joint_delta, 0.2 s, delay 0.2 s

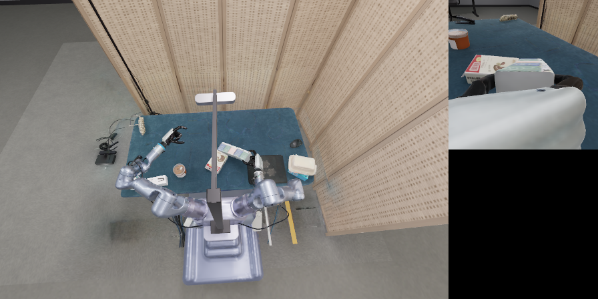R joints 12 -103 9 -101 -66 87 7, 354 -194 150, 54 80 -25, 84 -54 8, 65, tips 1 88 127, -9 141 145, -18 87 88, -34 86 78, -51 86 70. L joints -35 -74 -14 -61 108 65 -109, 452 201 300, -13 -98 17, 99 -14 -4, 94, tips -8 76 135, 0 155 141, 15 85 91, 30 85 78, 46 87 67. Camera -184 -21 1300, 46 -2 -89, -5 -100 0

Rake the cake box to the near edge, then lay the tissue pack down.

R498517443484445491506456t500500500i500500500 L500500500500500500500504t500501499i500499500
